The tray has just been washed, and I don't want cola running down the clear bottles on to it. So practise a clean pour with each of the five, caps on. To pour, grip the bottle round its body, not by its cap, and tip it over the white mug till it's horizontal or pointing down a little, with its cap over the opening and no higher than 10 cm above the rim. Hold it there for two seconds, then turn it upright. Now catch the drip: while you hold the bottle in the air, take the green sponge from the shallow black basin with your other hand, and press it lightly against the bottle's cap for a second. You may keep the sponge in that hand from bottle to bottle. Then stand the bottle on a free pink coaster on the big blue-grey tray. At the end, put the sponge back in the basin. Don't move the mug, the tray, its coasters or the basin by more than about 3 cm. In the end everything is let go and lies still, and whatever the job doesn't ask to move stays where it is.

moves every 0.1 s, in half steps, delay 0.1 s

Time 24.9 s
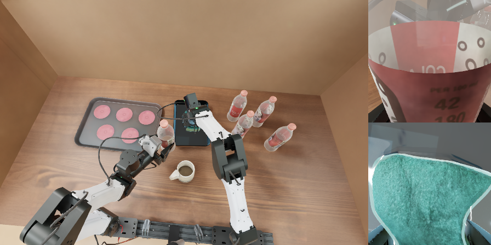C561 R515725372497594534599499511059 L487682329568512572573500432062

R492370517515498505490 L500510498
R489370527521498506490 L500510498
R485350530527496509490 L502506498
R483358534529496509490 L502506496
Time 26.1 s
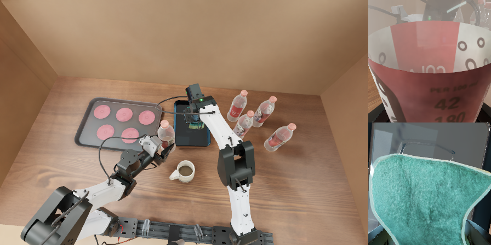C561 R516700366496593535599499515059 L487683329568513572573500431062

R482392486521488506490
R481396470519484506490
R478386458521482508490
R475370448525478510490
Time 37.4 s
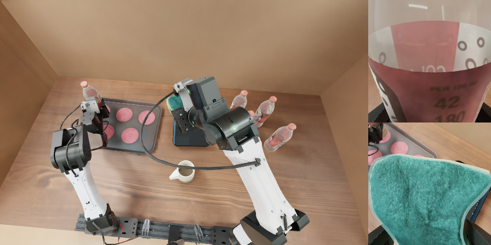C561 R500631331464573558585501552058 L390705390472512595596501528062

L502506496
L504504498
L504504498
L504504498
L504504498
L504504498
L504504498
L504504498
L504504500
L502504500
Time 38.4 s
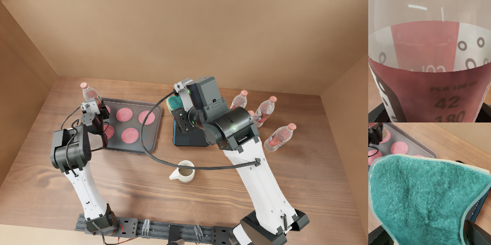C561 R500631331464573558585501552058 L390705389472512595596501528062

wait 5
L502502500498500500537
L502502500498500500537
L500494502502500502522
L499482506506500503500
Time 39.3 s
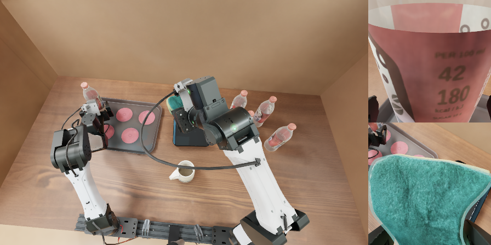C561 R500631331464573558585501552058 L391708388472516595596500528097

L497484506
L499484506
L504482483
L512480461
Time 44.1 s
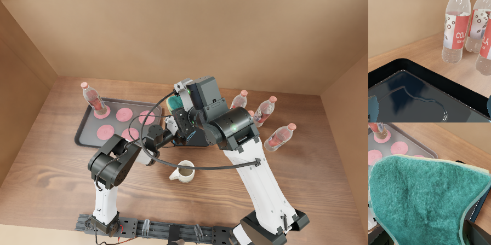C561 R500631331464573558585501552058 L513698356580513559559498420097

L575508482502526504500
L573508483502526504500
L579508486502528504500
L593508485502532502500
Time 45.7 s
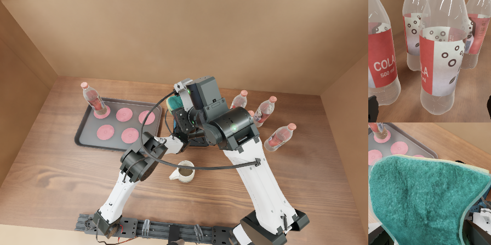C561 R500631331464573558585501552058 L553699352596512524524497403097

L525514491502508502500
L523516494502506502500
L524522496502506502500
L526524497502506502500
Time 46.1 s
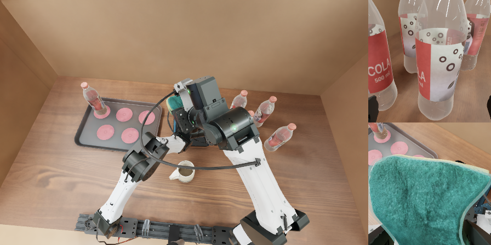C561 R500631331464573558585501552058 L556699352597512522523498403097

L520522496
L516520494
L512514495
L512514495
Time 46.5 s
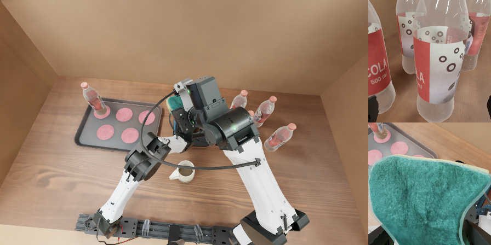C561 R500631331464573558585501552058 L557700352597511522522498402097

L512516495
L510516495
L507514493
L506508495
L504502498
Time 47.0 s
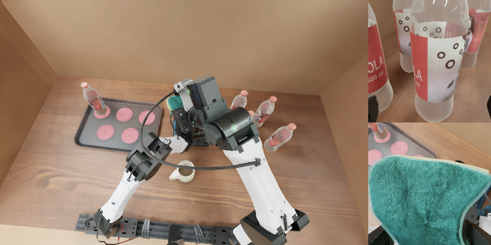C561 R500631331464573558585501552058 L558702352597513521521499402097

hold
hold
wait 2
L522504502
L547508503
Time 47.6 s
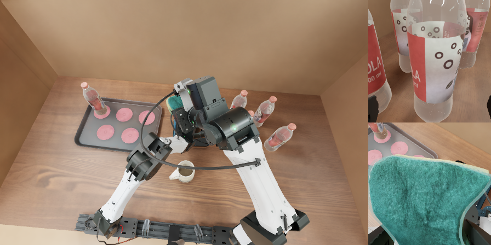C561 R500631331464573558585501552058 L559702352597512520520499402097

L540508502
L539510504
L534510515498494500500
L532508523498492500500
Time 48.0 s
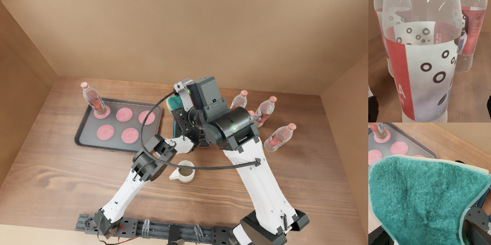C561 R500631331464573558585501552058 L567704351598512516517500401097

L528508517498492500500
L524506516498492500500
L520504514498492500500
L516504515498492500500
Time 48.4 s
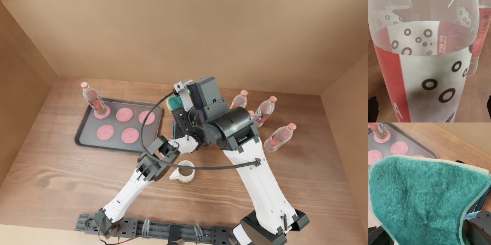C561 R500631331464573558585501552058 L572705352598513517517500401097

L514504515498492500500
L514506515498492500500
L514506515498492500500
L509506511498494500500
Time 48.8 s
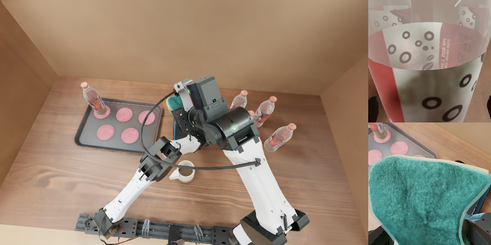C561 R500631331464573558585501552058 L575705353598513517517500402097

L503504510498494500500
L499502510498494500500
L499500510498494500500
L499500510498494500500
L499502510498494500500
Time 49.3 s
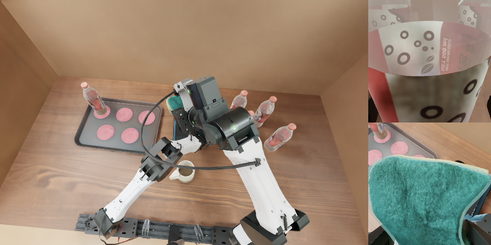C561 R500631331464573558585501552058 L576706353598513517517500402097

L499502508498494500500
L499502506
L498502504
hold
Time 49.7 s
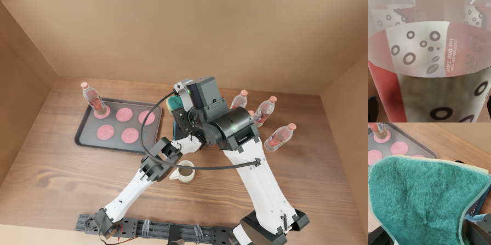C561 R500631331464573558585501552058 L575706354597513520520500402097

hold
hold
hold
L500502500500500500460
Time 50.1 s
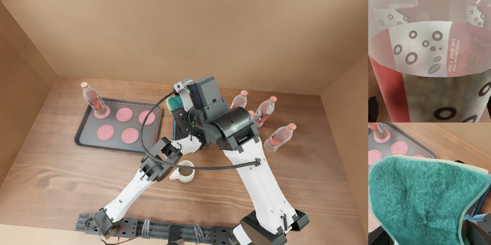C561 R500631331464573558585501552058 L575706354597513520520500402097

L500502498500500500460
L500502498500500500472
L500502500500500500487
L500502500500500500487
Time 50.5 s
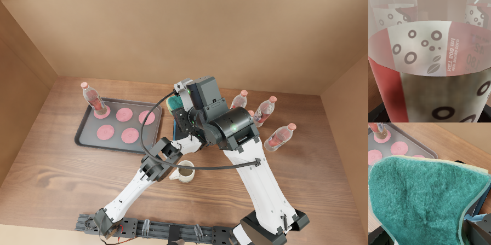C561 R500631331464573558585501552058 L575706354597513520520500402062

L500502500500500500488
L500476500
L500452500
L492428497
L483404494500498500490
L463390488504492498490
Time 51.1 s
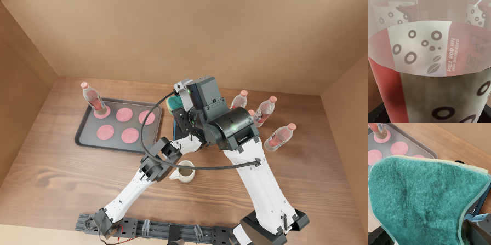C561 R500631331464573558585501552058 L575706354597517520521497402062

L444376486507488493490
L428372485511486489490
L418370486513484487490
L420380488513484487490
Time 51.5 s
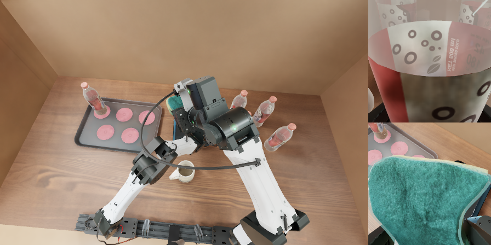C561 R500631331464573558585501552058 L566701348595520524525496403062

L413394493513480487490
L409406495513478489490
L405416492511478491490
L425418495511484489490
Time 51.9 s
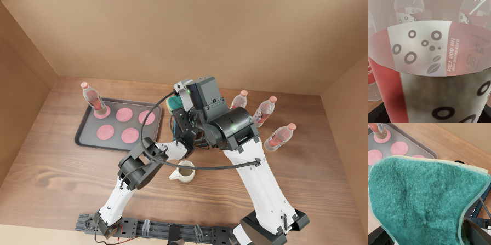C561 R500631331464573558585501552058 L553698345592520533534497406062

L425416495513484489490
L419418490513482489490
L408420485511480489490
L425422493511484489490
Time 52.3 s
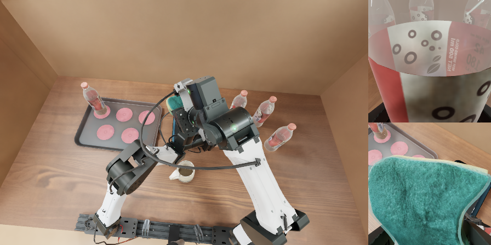C561 R500631331464573558585501552057 L541695341590519540541497409062

L421430496511482491490
L417432490511482491490
L406432483511480491490
L427430489513484489490
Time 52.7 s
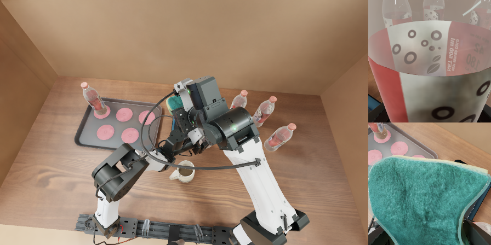C561 R500631331464573558585501552057 L529694339586520548549498413062

L425434490511484491490
L418440486511482491490
L406440481511480491490
L426440487513484491490
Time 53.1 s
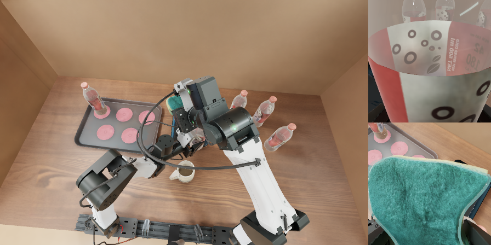C561 R500631331464573558585501552057 L517692336581520555556498417062

L426442487511484491490
L420446482511484493490
L409448479511482493490
L426448485513484491490
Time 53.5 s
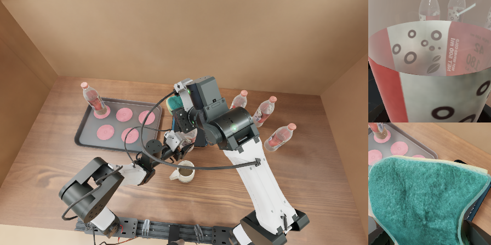C561 R500631331464573558585501552057 L506690333577519561563498422062

L436452486511486493490
L440458486509488493490
L442458486509488493490
L450462487509490493490
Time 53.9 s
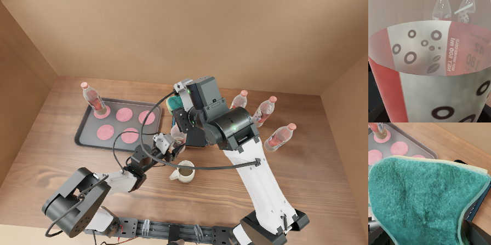C561 R500631331464573558585501552057 L497687331573517566568499426062

L459468488510492495490
L463472490508494495490
L467472491508494495490
L471470489508494495490
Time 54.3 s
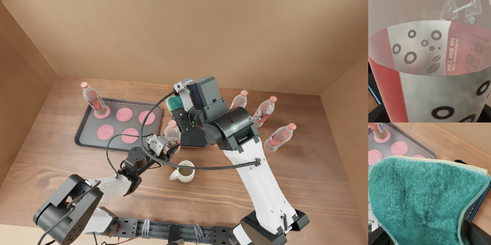C561 R500631331464573558585501552057 L492687330570517569570499429062

L473470489508496495490
L475472490508496495490
L477472492508496497490
L479474490508498497490
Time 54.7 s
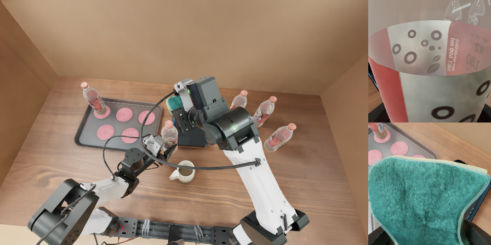C561 R500631331464573558585501552057 L490686330569517570572499430062

L483472492510498495490
L485474493510498495490
L489474493510498495490
L489474493510500495490
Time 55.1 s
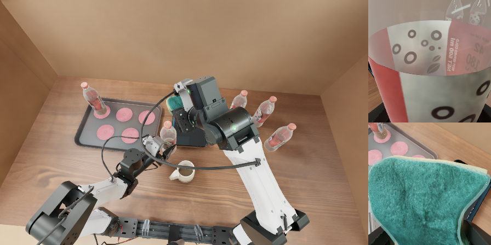C561 R500631331464573558585501552057 L489687329568517571572499431062

L489474493510500495490
L489474493508500497490
L493476495508500497490
L498482496506500497490
